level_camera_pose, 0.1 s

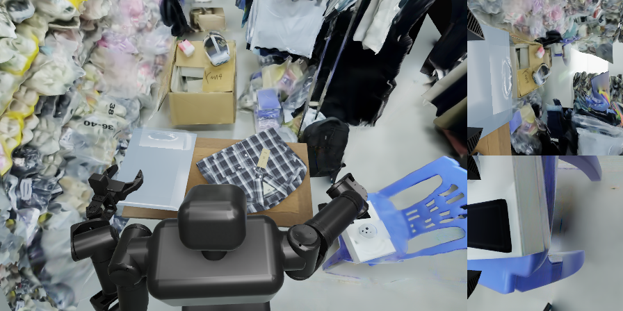R 604 1394 443, 43 90 4, -8 0 100, 94. L -398 947 484, 22 28 93, 97 -2 -23, 94. Camera 1132, 0 87 49, 100 0 0
R651849361543590504492500600094 L400737371522528593597498477094

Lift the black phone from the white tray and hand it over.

R653853361544590504492500600094
